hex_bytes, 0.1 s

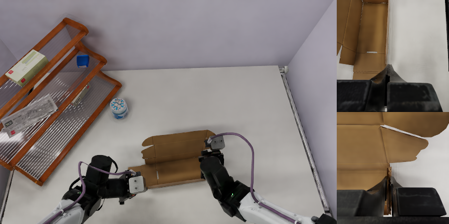R 142 864 261, -12 56 82, 99 0 15, 8. L -70 854 155, 88 46 14, 16 -1 -99, 0. Camera 918, 1 89 46, 100 -1 0

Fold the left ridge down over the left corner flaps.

800800800800800800F4B7E780B7FE7FF81A7FDFFF
